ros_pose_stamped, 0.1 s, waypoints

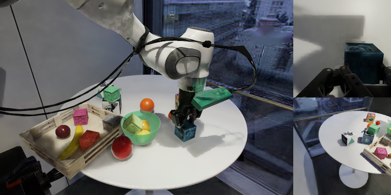R 656 -205 75, 0 0 -100, -98 22 0, 45. Camera 185 -485 494, 61 63 -48, 72 -69 0
pose: {position: {x: 0.6558, y: -0.2052, z: 0.0748}, orientation: {x: 0.625, y: -0.781, z: 0.002, w: 0.001}}
gripper: {position: 0.0452}

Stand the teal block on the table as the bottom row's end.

pose: {position: {x: 0.6632, y: -0.2496, z: 0.1069}, orientation: {x: 0.689, y: -0.725, z: -0.001, w: 0.002}}
gripper: {position: 0.0055}
